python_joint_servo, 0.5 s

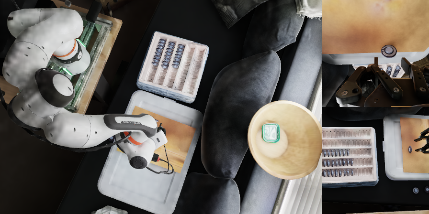R joints -68 59 36 -116 -7 141 -121, 453 -136 -110, -5 60 -80, -100 2 8, 54. Camera 553 -318 1200, -7 20 -98, 94 34 0
arm.servo_j([-1.193, 1.025, 0.624, -2.018, -0.127, 2.458, -2.119])
arm.gripper.move(0.054)

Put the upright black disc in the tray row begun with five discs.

arm.servo_j([-0.817, 0.759, 0.395, -2.192, -0.037, 2.653, -1.322])
arm.gripper.move(0.055)
